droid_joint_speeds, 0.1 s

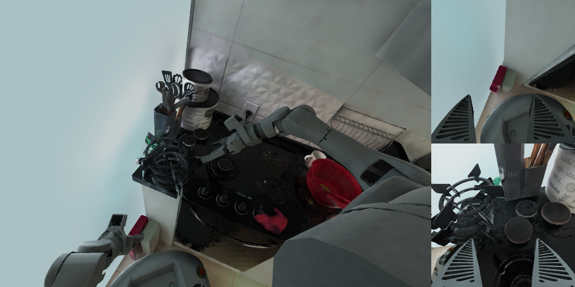R joints -58 -71 0 -107 44 -45 42, 495 -294 96, 36 50 -78, 69 -71 -14, 119. L joints 74 4 19 -107 5 58 -1, 349 80 -183, 40 -14 -90, -34 -94 0, 119. Base. Head -26 48. Camera 60 -1 662, 59 -42 -69, -38 -90 22

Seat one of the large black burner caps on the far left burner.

[0.77, 0.23, -0.82, 0.69, -0.79, 0.87, 0.61, 0.01, 0.00, 0.00, 0.00, 0.00, 0.00, 0.00, 0.00, 0.01, 0.000, 0.000, 0.00, 0.00, 0.00]
